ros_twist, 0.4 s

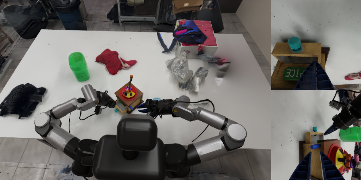R 313 -34 158, 17 79 -59, 46 46 76, 18. L 400 149 72, 34 -36 -87, 66 75 -5, 0. Camera -130 -32 1051, 55 3 -83, 5 -100 0

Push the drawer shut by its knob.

right_twist: {linear: {x: 0.000, y: 0.000, z: 0.000}, angular: {x: 0.00, y: 0.00, z: 0.00}}
right_gripper: {position: 0.018}
left_twist: {linear: {x: -0.045, y: 0.012, z: 0.012}, angular: {x: -0.09, y: 0.10, z: 0.04}}
left_gripper: {position: 0.000}
